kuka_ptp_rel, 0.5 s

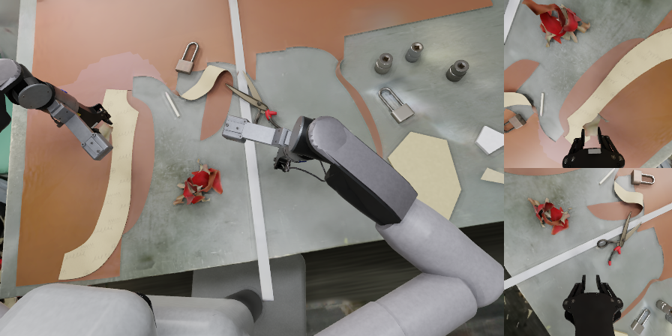R joints 62 59 -53 -116 1 67 79, 404 -164 106, 23 26 -94, 94 -30 15, 25. L joints -123 48 135 -85 -14 -19 -67, 485 299 91, 12 0 -99, -70 71 -9, 28. Camera 148 -206 852, 28 14 -95, 4 -99 -13

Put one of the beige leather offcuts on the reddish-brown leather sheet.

R: PTP_REL {A1 30.82, A2 -14.48, A3 -35.79, A4 9.85, A5 13.71, A6 -3.40, A7 -0.24}
R: GRIP(23.7)
L: PTP_REL {A1 3.09, A2 5.13, A3 -2.59, A4 4.01, A5 4.98, A6 -3.92, A7 0.77}
L: GRIP(0.0)
